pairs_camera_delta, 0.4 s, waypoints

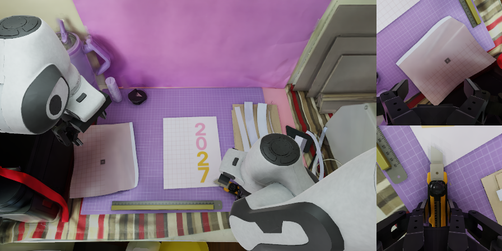R 161 195 730, -1 47 88, 45 -79 42, 29. L -256 9 652, -1 48 88, -52 75 -41, 85. Camera 757, 1 -47 -88

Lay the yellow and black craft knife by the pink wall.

R: position x=+0 y=-18 z=-36 grip=-29 | L: position x=+0 y=+0 z=+0 rotation rx=-0.1 ry=+0.0 rz=+0.0 grip=+1
